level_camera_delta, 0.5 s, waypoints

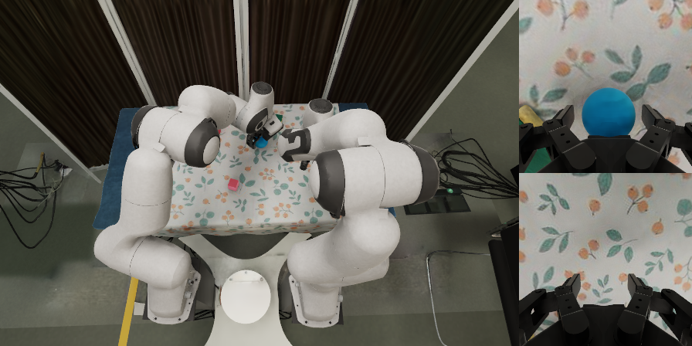R 185 1033 590, 0 100 0, -30 0 -95, 61. L 12 1115 732, 0 100 0, -73 0 -69, 85. Camera 1144, 0 89 46, 100 -1 0

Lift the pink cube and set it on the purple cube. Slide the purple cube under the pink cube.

R500500500500500500499 L494405497499494500492
